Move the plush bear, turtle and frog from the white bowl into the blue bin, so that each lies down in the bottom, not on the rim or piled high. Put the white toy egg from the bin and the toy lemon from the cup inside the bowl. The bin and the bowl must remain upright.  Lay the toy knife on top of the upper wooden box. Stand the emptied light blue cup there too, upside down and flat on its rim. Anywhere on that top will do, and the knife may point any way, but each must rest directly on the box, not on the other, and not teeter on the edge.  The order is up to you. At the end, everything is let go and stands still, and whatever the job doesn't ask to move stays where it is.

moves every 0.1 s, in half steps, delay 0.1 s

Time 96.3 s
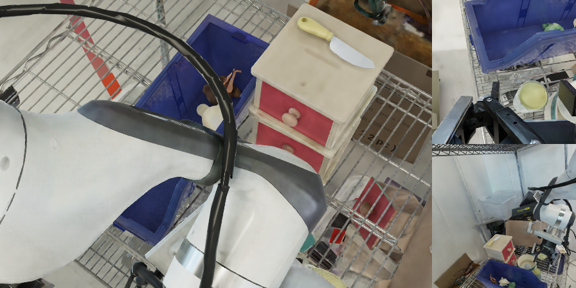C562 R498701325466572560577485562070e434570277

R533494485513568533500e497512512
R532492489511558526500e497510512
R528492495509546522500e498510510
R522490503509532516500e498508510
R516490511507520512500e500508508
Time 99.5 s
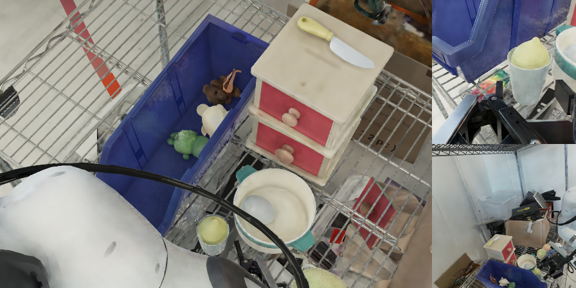C562 R502722327479534592598502522062e453598281

R489518528
R489522526
R491522518
R496520510
R500516506
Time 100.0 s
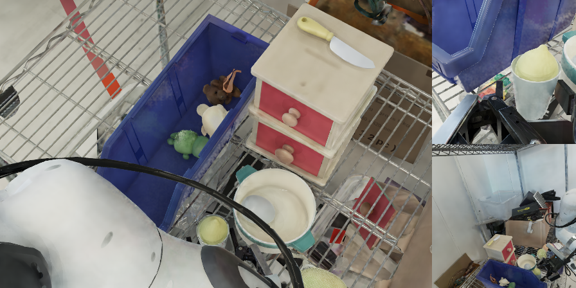C562 R500723332478532592597502523062e452600283

R502514504
R500510502498500496460
R500506502500500496460
R500502500500500498460
R502500498502500498460
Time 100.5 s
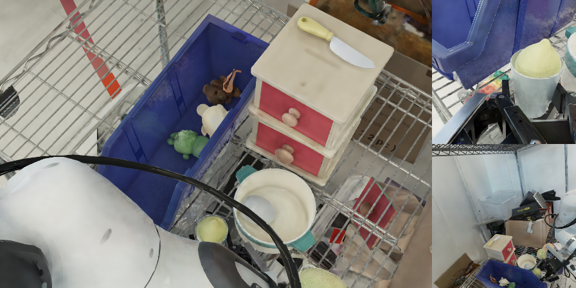C562 R500725333479534591597501523046e452600283

R502498498502500500460
R502498498502500500460
R500498498500500500460
hold
hold
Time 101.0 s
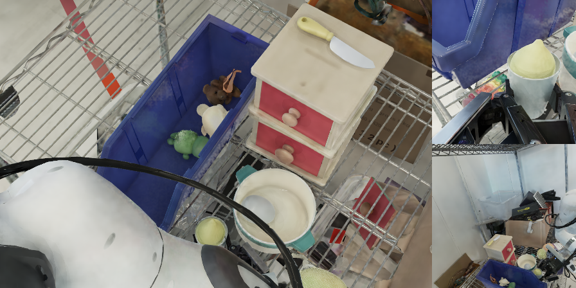C562 R501725332479534592598500522042e453600282

hold
hold
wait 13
R498482496500496496490
R496466494500492492490
R496436492501480482490
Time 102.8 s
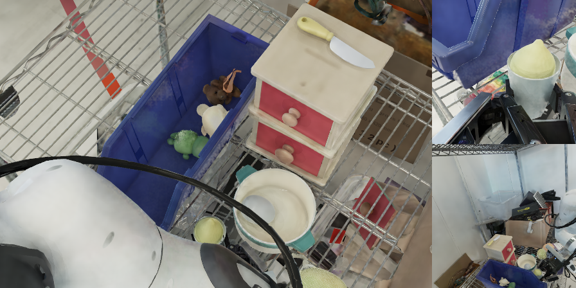C562 R500725332478534591597499524042e452599282

R496408490501470472490
R508402498504454458490
R516404505504442448490
R525424515507430440490
R535444522505422436490
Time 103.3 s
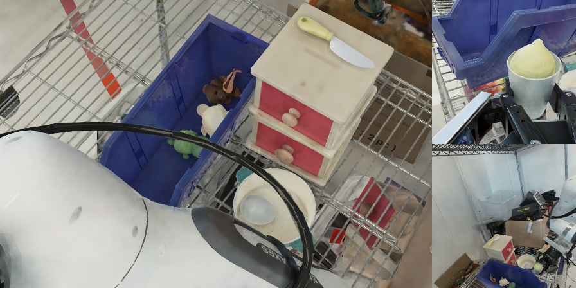C562 R502711331465542584586478547042e448591282

R539464526505418434490
R543478528503414434490
R545492528501412432490
R547506526499410430490
R549520526499408430490
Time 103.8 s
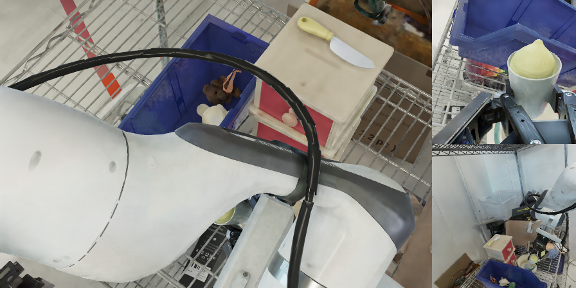C562 R509700335451560564537448577042e446590284

R551528526497408428490
R553536526497408426490
R553540524495408426490
R551544524495408426490
R551546524495408426490
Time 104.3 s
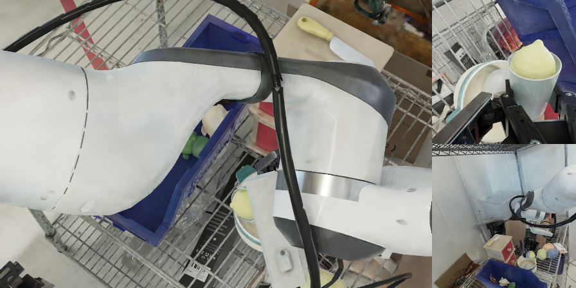C562 R519701339458583538466447578042e441594289

R549548522495410430490
R545546520495414432490
R535540516494430448490
R526534509496446460490
R512528503497466478490
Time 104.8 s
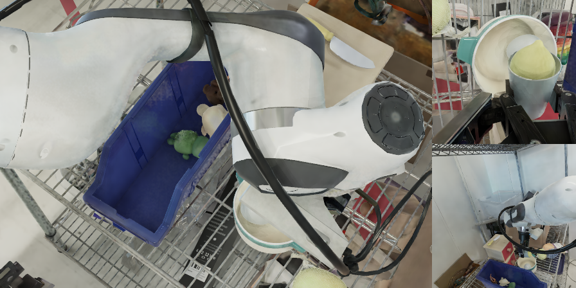C562 R528705343483596522416474548042e433598295

R506522498496480490490
R500518498498490496490
R498514500498492498490
R496514502498494500490
R494516504498494500490
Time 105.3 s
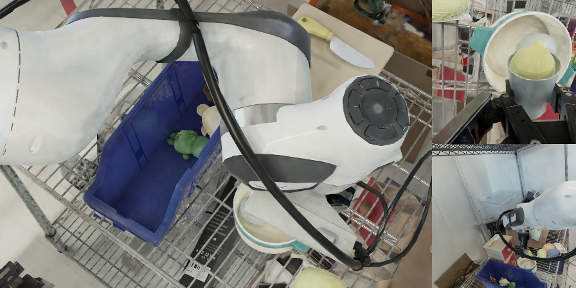C562 R530706342488597520410481540042e431599296

R494514506
R494512506
R498506506
R502502506
R504498506
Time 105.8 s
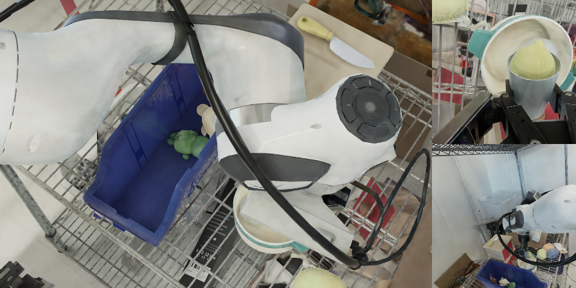C562 R529708342488598518409482538042e430600297

R504496506
R502498504
hold
hold
hold
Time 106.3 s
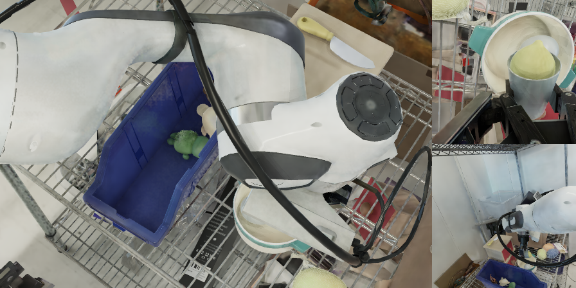C562 R530708343489598519409482538042e430601297

hold
hold
hold
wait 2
R498514504508500498490
R500528504516500495490
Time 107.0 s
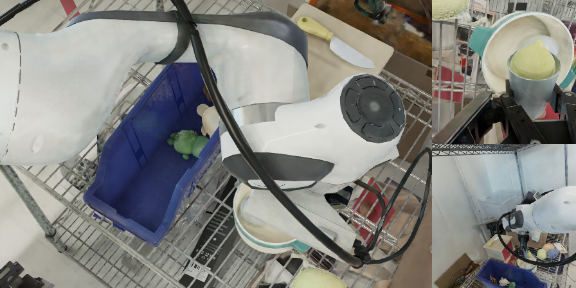C562 R530708343488597519410481538042e430601297

R502542506528500489490
R504550502539502484490
R502536500541502482490
R500514496541502482490
R496492498541502482490
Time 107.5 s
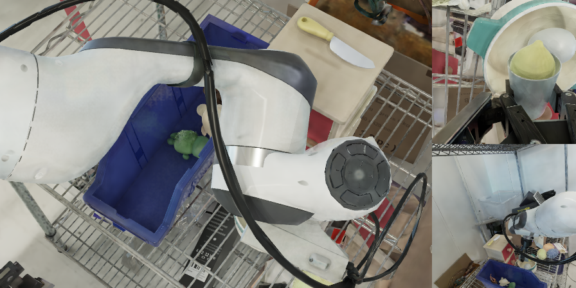C562 R531716346494592538408480534042e431602297

R492474502541502482490
R488466501541504484490
R486464499539504484490
R484466497539504484490
R484468495539502484490
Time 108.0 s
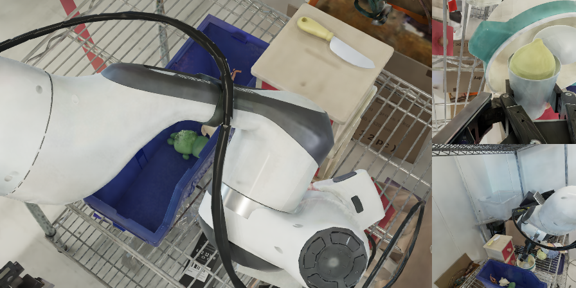C562 R533715348501581558406481529042e432599295

R482472493535502485490
R480474493531502487490
R476478493520500493490
R476482491512500497490
R474484493506500498490
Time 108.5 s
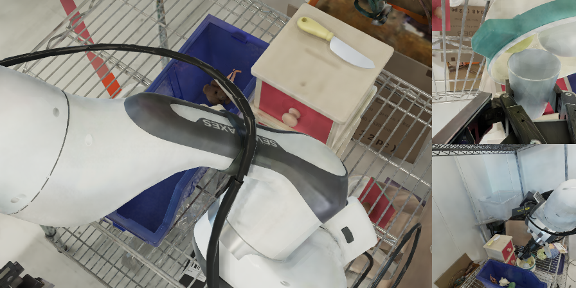C562 R534712348509566574405484526042e435595292

R476486493
R476490493
R476492491
R480492489
R488494491
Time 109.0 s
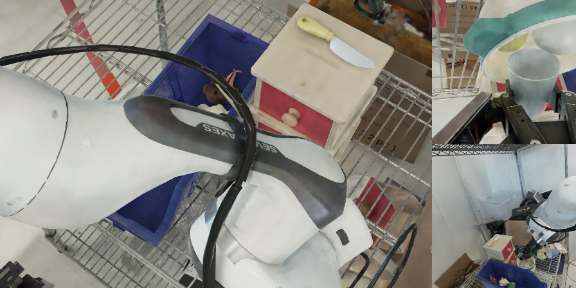C562 R532711348509565576405484525042e435593292

R496496494
R502498496
R504502496
R506506498
R504506500
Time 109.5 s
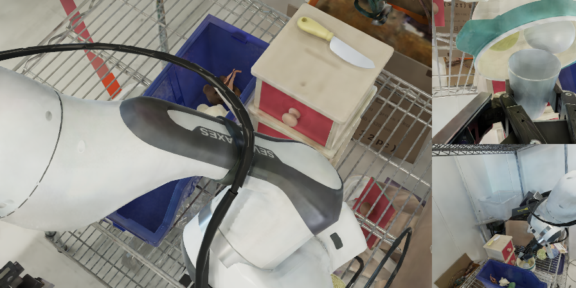C562 R531710347509564576405483526042e435590291

R504506500
R504504500
R504504502
R504504502
R504504502
R504504502
R502488500504500498490
R502474498510500496490
R500430492524500491490
R495386488539502488490
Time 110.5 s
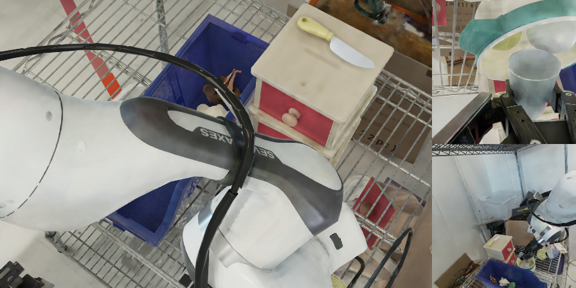C562 R532709347511563577405485526042e435589290

R495340480555502480490
R497308472567502477490
R507294466579502471490
R516290465583502470490
R525302487587502468490
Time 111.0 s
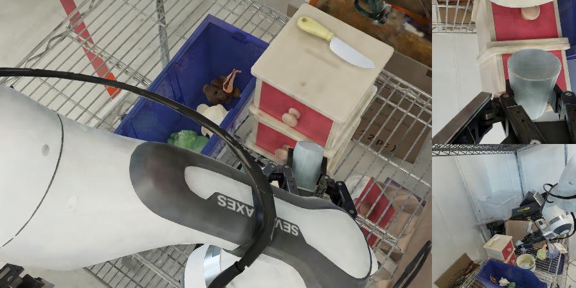C562 R535683346518531593403489522042e437580283

R531314513590504466490
R527364569577502469490
R525410613563500475490
R520462631545498480490
R518500631535496485490e549596526
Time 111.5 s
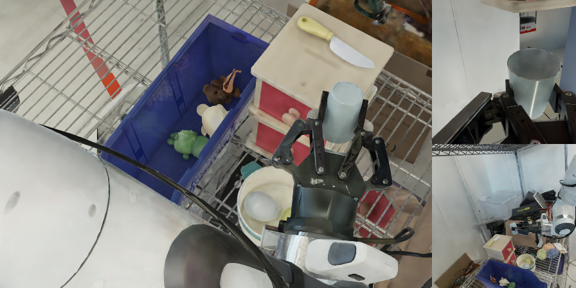C562 R542653353523480595403497523042e445580277

R514534593523494489490e551592514
R516554555514494493490
R519558521508496496490
R514554509
R504544506e530542493
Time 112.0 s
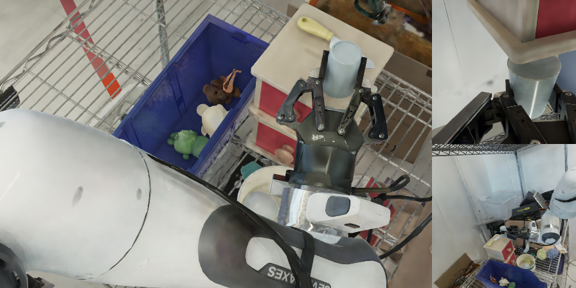C562 R545658368521468592402499522042e451591279

R496536508e526532491
R492526506
R490520504500494498490
R488516503498494498490
R486514505498492498490
